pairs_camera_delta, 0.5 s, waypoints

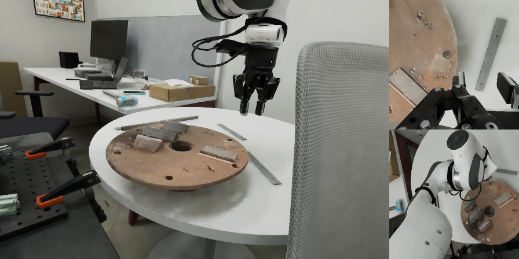R 151 -47 573, -9 95 30, 91 -4 41, 42. Camera 298, 9 -94 -34

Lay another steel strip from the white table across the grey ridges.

position x=+36 y=+38 z=+19 rotation rx=+1.3 ry=+10.8 rz=+3.8 grip=-1
